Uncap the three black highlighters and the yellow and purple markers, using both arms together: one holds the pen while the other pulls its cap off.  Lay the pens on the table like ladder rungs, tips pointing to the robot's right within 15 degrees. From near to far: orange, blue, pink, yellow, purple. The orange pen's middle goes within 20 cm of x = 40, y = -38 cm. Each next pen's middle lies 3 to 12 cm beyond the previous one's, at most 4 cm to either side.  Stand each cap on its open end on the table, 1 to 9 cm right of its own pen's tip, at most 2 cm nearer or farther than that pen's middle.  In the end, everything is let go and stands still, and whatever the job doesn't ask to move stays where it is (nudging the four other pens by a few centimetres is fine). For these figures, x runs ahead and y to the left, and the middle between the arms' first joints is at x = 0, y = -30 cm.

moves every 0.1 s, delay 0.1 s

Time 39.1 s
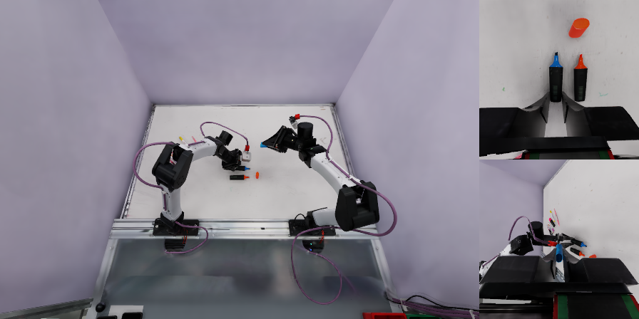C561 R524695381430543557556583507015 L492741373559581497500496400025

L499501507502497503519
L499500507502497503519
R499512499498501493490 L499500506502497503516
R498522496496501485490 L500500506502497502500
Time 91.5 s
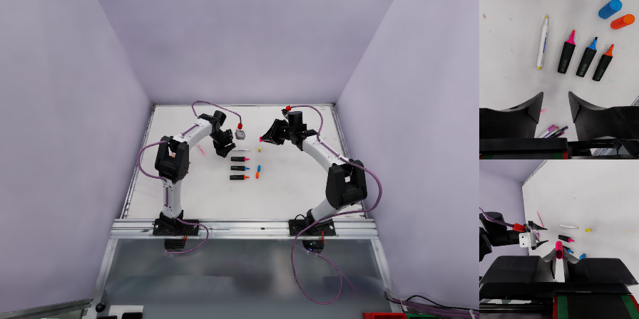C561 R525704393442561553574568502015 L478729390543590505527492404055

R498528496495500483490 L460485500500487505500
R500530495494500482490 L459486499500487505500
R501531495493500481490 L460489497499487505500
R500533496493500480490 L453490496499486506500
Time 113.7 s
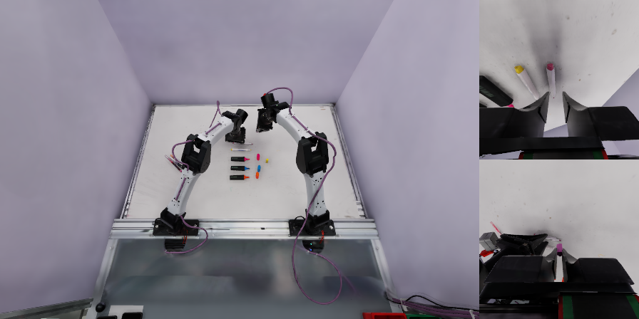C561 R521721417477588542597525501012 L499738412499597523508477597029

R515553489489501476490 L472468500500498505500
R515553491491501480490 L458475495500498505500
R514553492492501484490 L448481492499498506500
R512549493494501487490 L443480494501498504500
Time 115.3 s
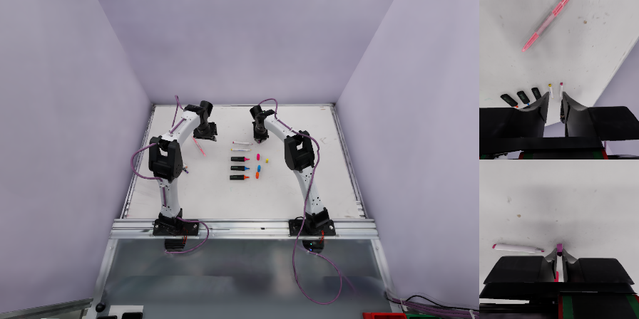C561 R525743414501595533600499502012 L462719404495597522505479598029

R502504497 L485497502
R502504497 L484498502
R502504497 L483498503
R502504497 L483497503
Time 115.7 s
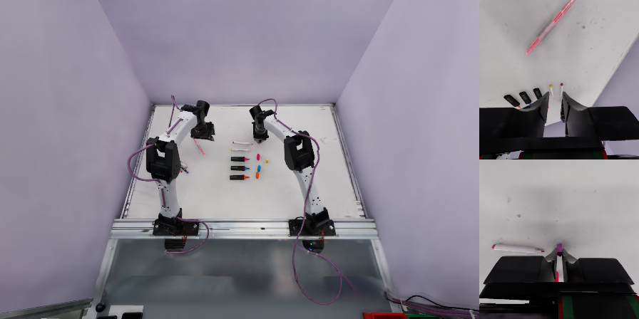C561 R524743414501594533600498502012 L459718403495597522506478597029

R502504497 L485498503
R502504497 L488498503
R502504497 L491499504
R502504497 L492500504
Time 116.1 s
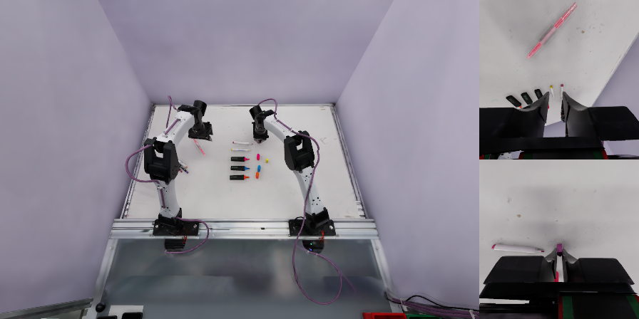C561 R524743414501594533600498502012 L457717403495597522506478597029

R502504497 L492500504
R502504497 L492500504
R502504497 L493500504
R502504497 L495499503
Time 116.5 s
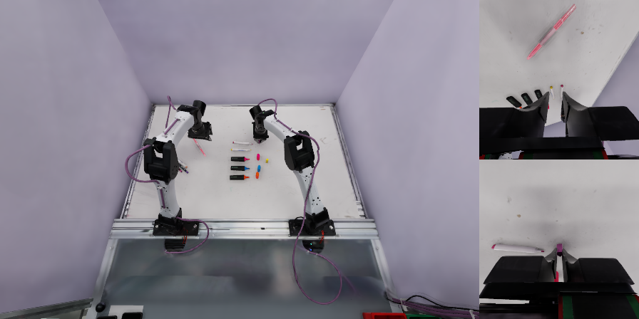C561 R524743414501594533600498502012 L456718403495597523506478597029

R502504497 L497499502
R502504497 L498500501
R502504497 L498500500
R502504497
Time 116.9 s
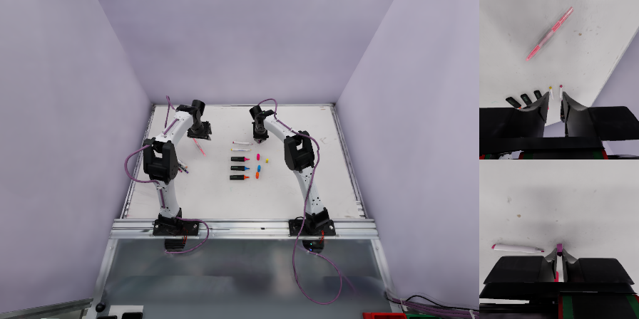C561 R524743414501594533600498502012 L455717404495597524507477597029

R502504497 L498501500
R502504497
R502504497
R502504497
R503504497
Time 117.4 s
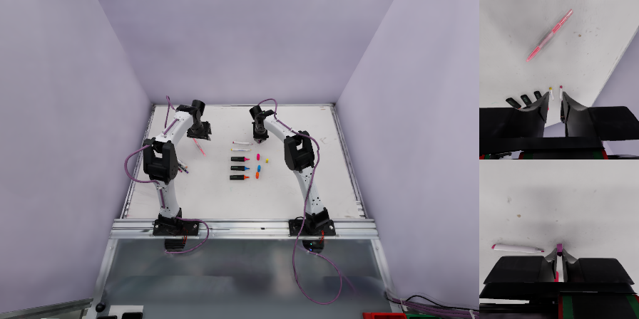C561 R524743414501594533600498502012 L455717404494597524507476597029

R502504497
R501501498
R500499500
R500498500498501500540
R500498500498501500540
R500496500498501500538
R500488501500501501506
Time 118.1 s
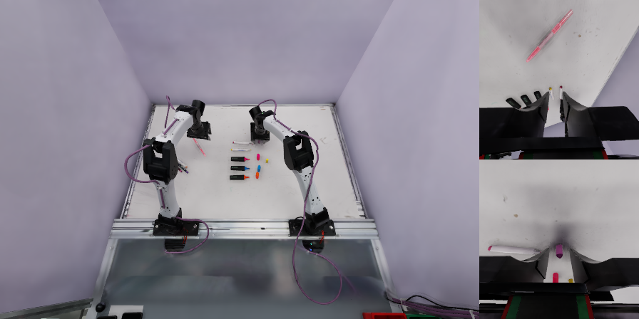C561 R525745414502595532600497502049 L455717404494597524507476597029

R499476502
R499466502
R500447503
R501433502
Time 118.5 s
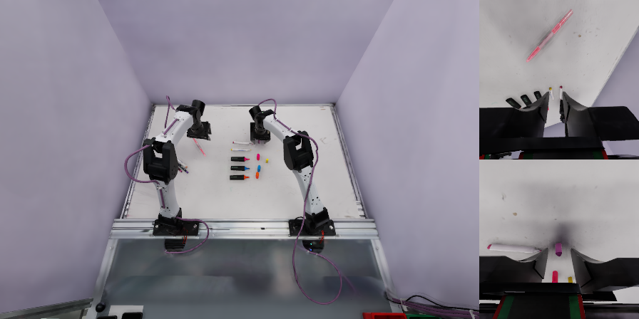C561 R525742413503595531600497502053 L455717404494597524507476597029

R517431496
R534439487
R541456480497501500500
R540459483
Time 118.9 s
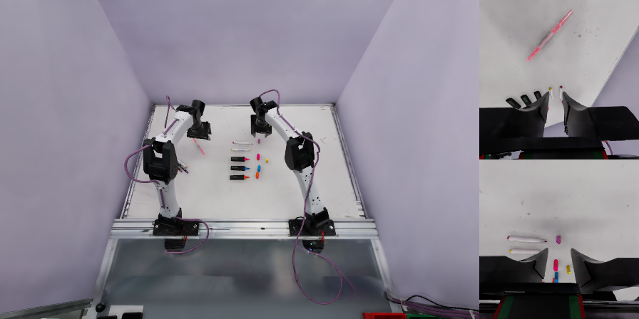C561 R527729414502595532600497502053 L455717404494597524507476597029

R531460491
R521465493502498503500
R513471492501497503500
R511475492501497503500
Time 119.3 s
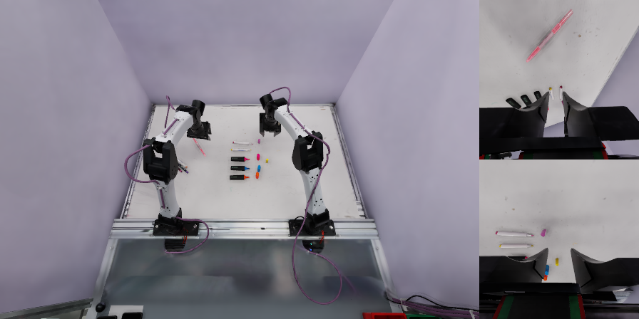C561 R536724412504595531600495500053 L455717404494597524507476597029

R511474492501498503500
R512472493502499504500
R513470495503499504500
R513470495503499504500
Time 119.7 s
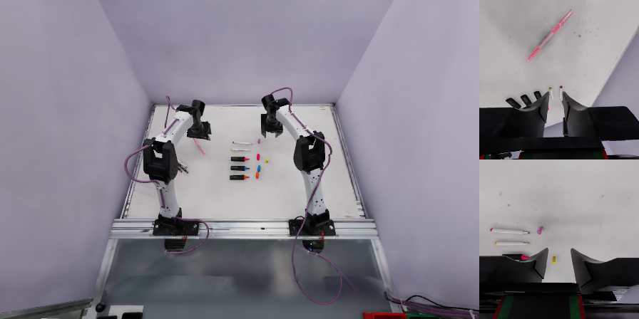C561 R538724410505596529600495501053 L455717404494597524507476597029

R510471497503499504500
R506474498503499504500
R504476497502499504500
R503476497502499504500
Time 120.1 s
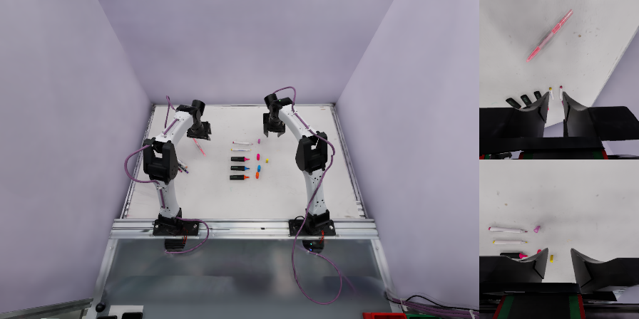C561 R541722410505595530600495501053 L455717404494597524507476597029

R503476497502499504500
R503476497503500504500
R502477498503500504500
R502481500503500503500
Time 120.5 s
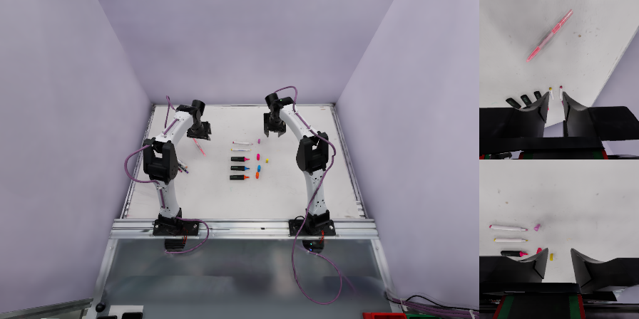C561 R541720409503595530600496501053 L455717404494597524507476597029

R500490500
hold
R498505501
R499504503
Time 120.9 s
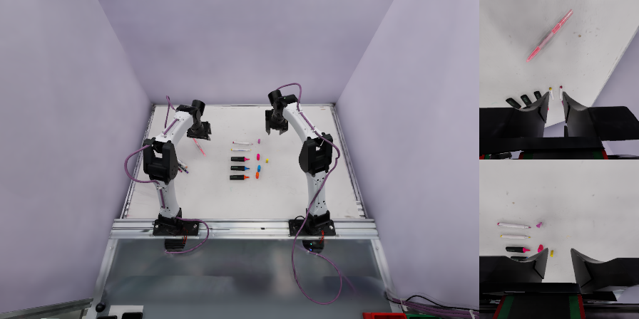C561 R542715408501595532600499501053 L455717404494597524507476597029

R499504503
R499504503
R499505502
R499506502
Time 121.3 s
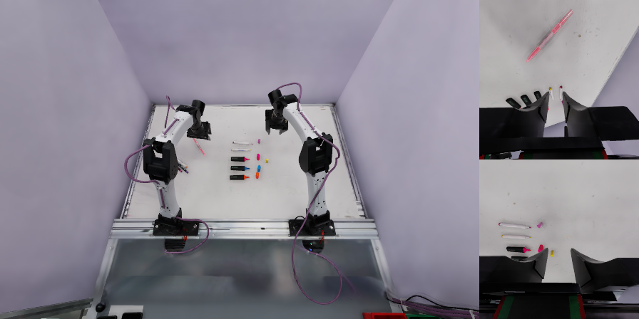C561 R541715409500595532600499502053 L455717404494597524507476597029

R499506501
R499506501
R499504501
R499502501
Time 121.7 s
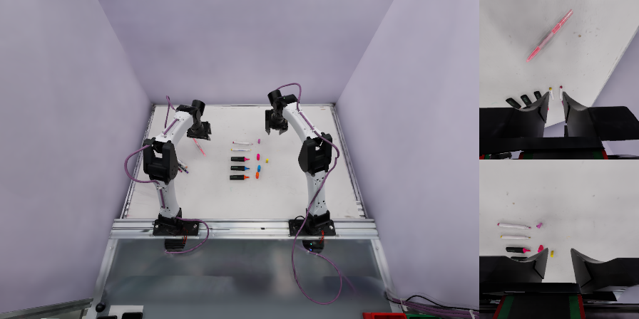C561 R541716409501595531600499502053 L455717404494597524507476597029

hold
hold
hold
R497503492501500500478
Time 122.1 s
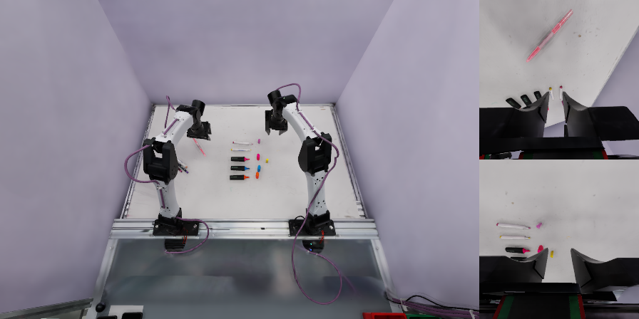C561 R541716409501595531600499502053 L455717404494597524507476597029

R494507482501500500478
R491513469500500500483
R488510459
R485499465505501501500
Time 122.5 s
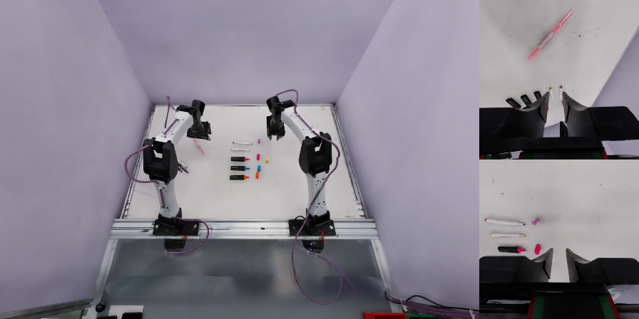C561 R541723403502596526600497503031 L455717404494597524507476597029

R485498467507502502500
R487500470507503502500
R490506470506503501500
R493503479505503501500
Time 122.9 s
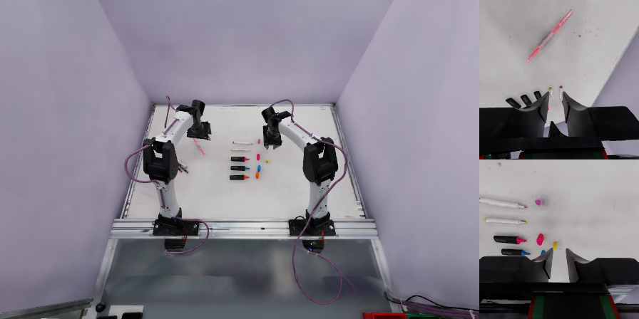C561 R536726391501596528600498504031 L455717404494597524507476597029

R495504486505503501500
R497505491504503501500
R499507489504503501500
R499507489503502500500
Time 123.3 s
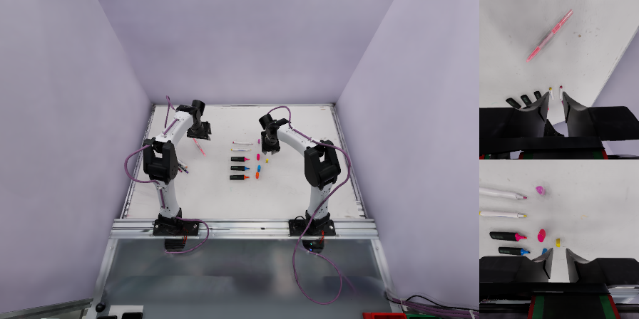C561 R534730387501596529600498503031 L455717404494597524507476597029

R499503490503502500500
R499500494503502501500
R501500496503502501500
R502502496503502500500
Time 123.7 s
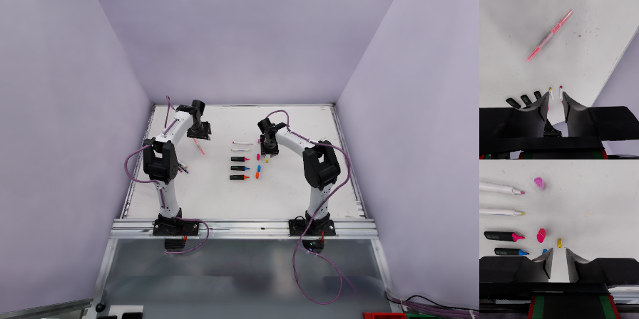C561 R533733385501595530600498503031 L455717404494597524507476597029

R502503495502502500500
R502503495
R502501495
R503500494
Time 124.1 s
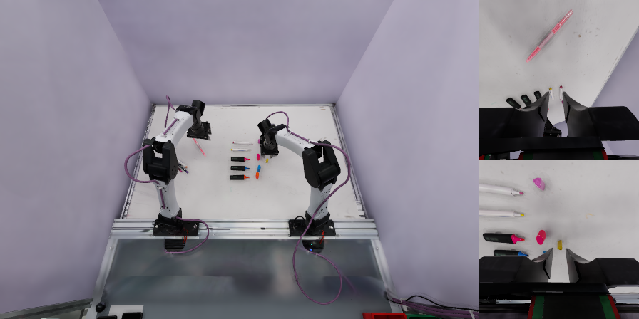C561 R533734385501595531600499502031 L455717404494597524507476597029

R503499494
R503499493
R503499493
R503499493
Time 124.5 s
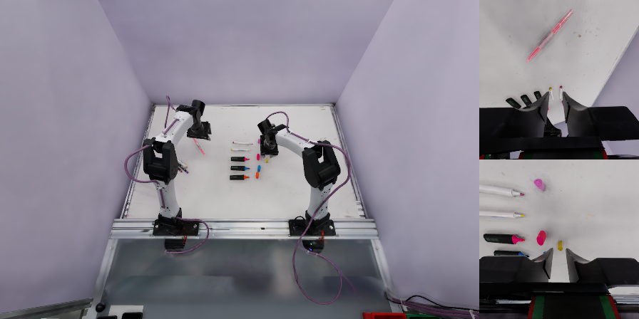C561 R533735385500595531600499502031 L455717404494597524507476597029

R503498494
R501495497
R500494500
R500497500
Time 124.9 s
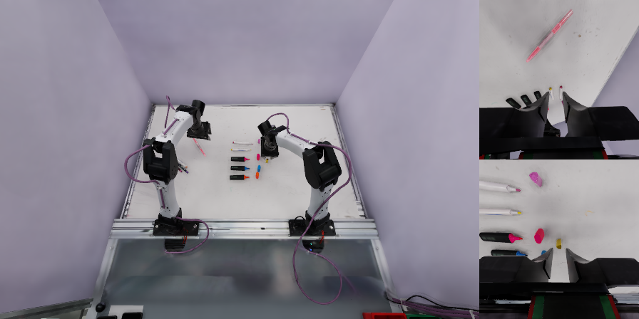C561 R534735384501595531600498501031 L455717404494597524507476597029

hold
R501502499
R501502499
R501502499
R501502499
R501502499
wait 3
R500508499
R500513499
R500516499
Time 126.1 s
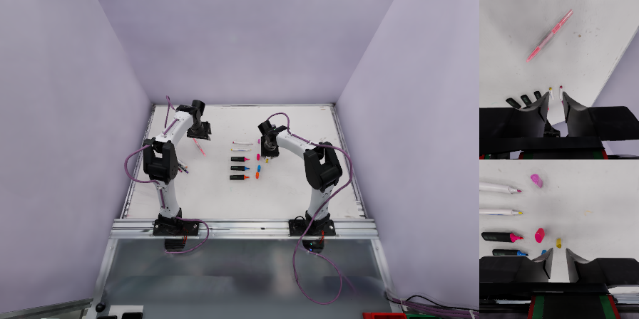C561 R534735383502595532600498501031 L455717404494597524507476597029

R498515501
R497511503
R497512504
R497514503
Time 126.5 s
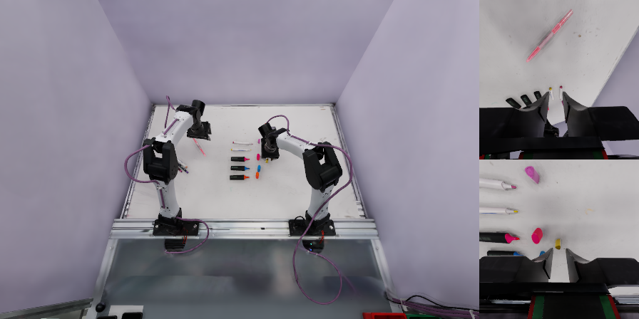C561 R534737383501595532600498501031 L455717404494597524507476597029

R498516502
R499518501
R498517501
R498513501
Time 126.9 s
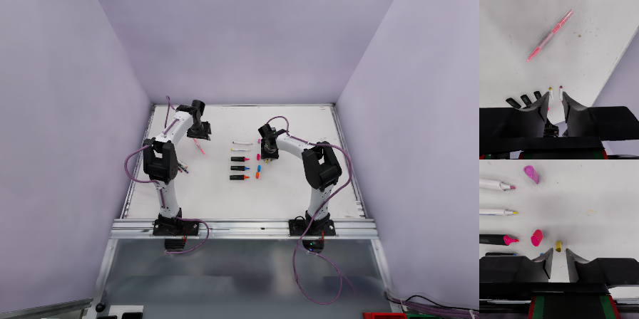C561 R534739383501595532600498501031 L455717404494597524507476597029

R498511501
R498509501
R498509501
R498508500
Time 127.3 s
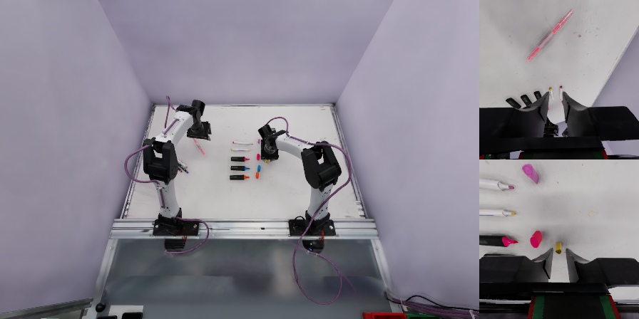C561 R534740383501594533600499501031 L455717404494597524507476597029

R499508500
R499507500
R499505500
R499502500
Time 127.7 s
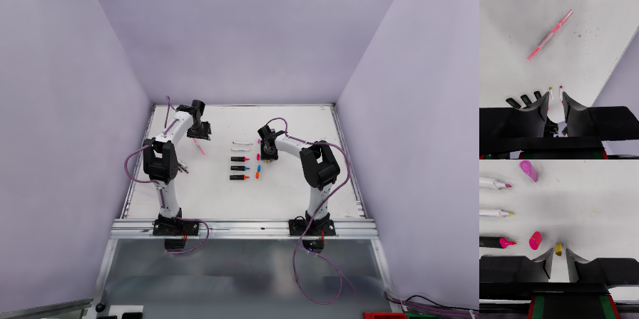C561 R534742383502595532600498501031 L455717404494597524507476597029

hold
hold
hold
hold
R501499500500500500469
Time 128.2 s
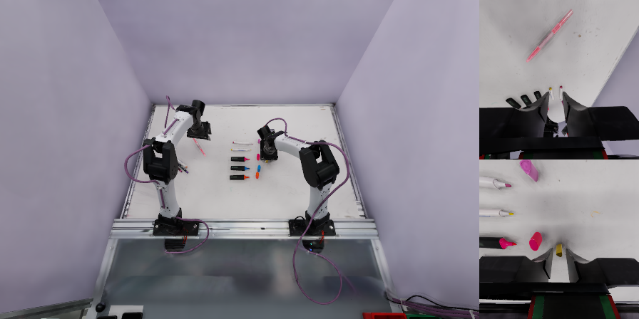C561 R534742383501595532600498501031 L455717404494597524507476597029

R500499500500500500469
R500488501500500500480
R500477501500500500489
R496471514500500500489
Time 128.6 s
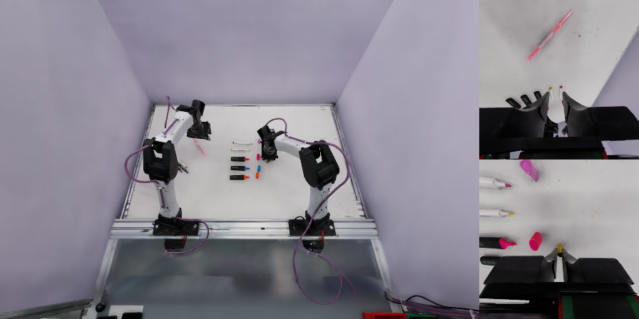C561 R534742383502595531600498501012 L455717404494597524507476597029

R491466529501500501489
R488467538
R484485536
R486501527497499498490
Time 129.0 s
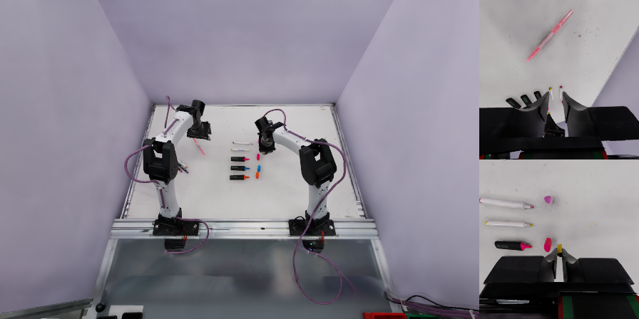C561 R529734392500594535600500501012 L455717404494597524507476597029

R486507523496499498490
R489504516497499498490
R493503512
R495503508
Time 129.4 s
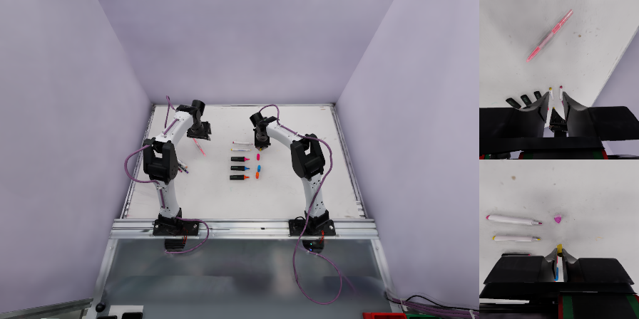C561 R525738399501595532600498501012 L455717404494597524507476597029

R496506506
R495507506
R494505508
R494500509
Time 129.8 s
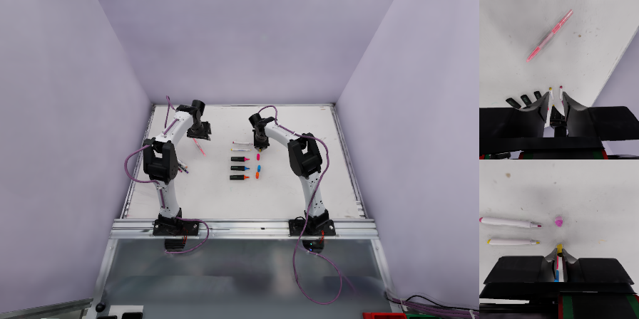C561 R525741399503595530600497501012 L455717404494597524507476597029

R494498510503500502490
R495499510503500502490
R496502509503500501490
R496504507
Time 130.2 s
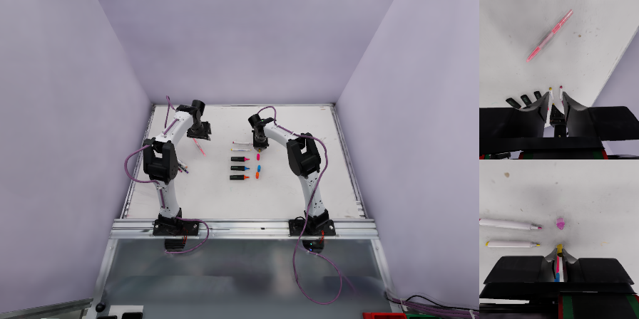C561 R524742400502595530600497502012 L455717404494597524507476597029

R497504507
R497504507
R497504506
R498504505
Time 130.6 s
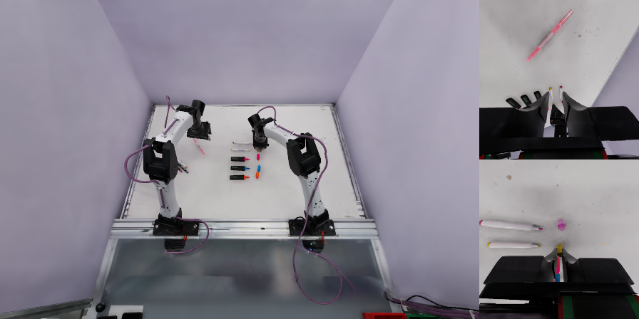C561 R524742400502595531600497502012 L455717404494597524507476597029

R498504505
R498504504
R498504504
R498504504
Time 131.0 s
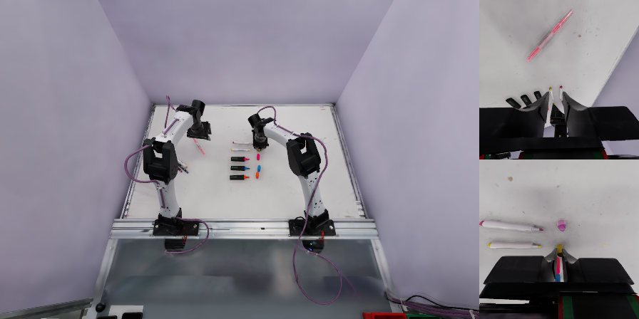C561 R524742401502595531600498502012 L455717404494597524507476597029

R499503503
R499504503
R499503503
R499504502
R499504502
R500501501
R500499499
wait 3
R501499498
R501499498500500500540
R501498498499500500540
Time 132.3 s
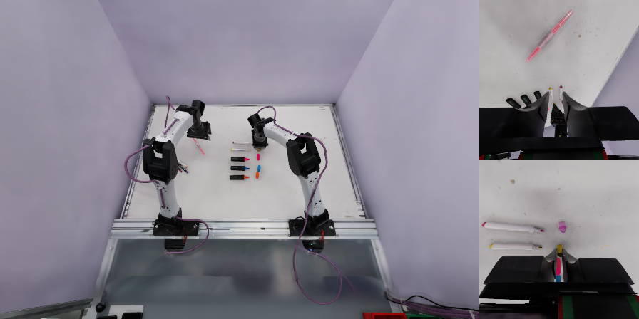C561 R523742402501595532600498502013 L455717404494597524507476597029

R501496498499500500539
R501493498499500500506
R501483498
R501473498
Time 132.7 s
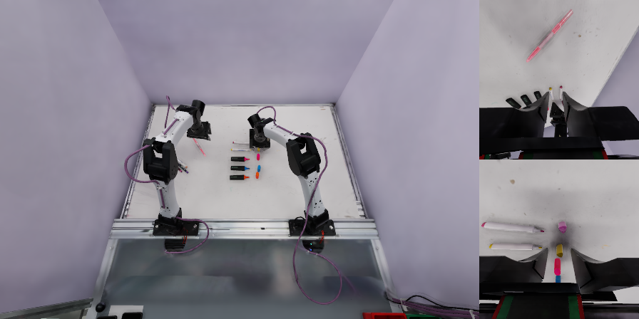C561 R523743401501595532600498502054 L455717404494597524507476597029

R502454498
R502437500
R517432495
R534434488
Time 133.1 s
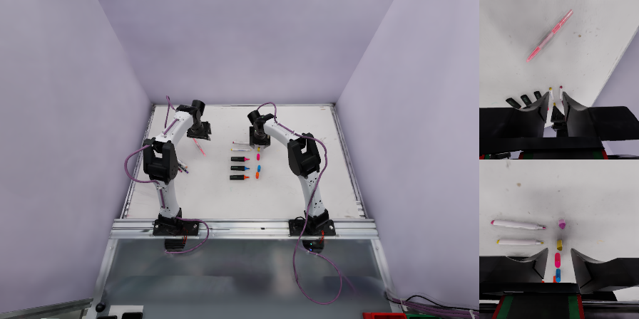C561 R523736402502595531600497502054 L455717404494597524507476597029

R541445484
R540455486
R532469487
R523480486
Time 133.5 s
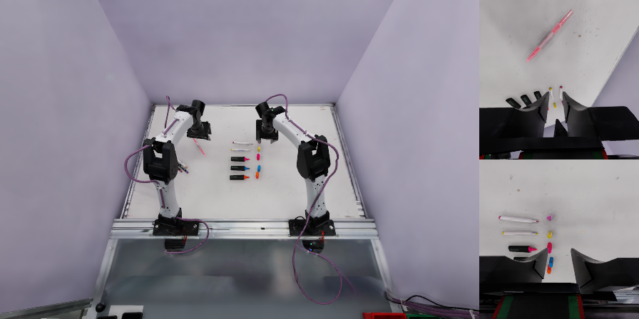C561 R532722400503594533600497499054 L455717404494597524507476597029

R516484487498497501500
R514482489499497502500
R514479492
R514477493501499502500
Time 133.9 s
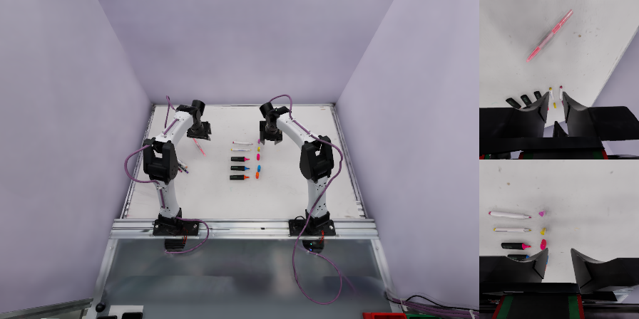C561 R536722398504595531600496501054 L455717404494597524507476597029

R514478493
R513479492
R512481492
R510482492
